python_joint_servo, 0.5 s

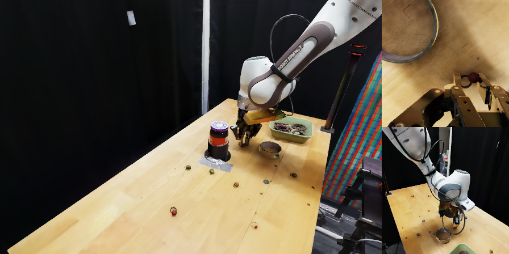R joints 3 36 -4 -111 6 148 29, 614 -10 15, 0 0 -100, 57 82 0, 27. Camera 357 658 484, 55 -67 -50, -78 -63 -1
arm.servo_j([0.059, 0.625, -0.071, -1.939, 0.101, 2.578, 0.503])
arm.gripper.move(0.027)

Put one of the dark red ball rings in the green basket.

arm.servo_j([0.055, 0.542, -0.080, -1.984, 0.096, 2.540, 0.492])
arm.gripper.move(0.000)
